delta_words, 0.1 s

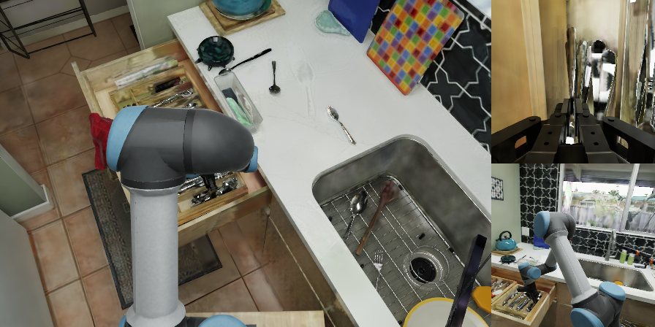R -112 1203 597, 14 94 -31, -38 34 86, 5. Camera 1058, 0 86 51, 100 0 0

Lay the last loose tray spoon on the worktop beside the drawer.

R left 2 up 52 away 6 tipaway 1 close 5
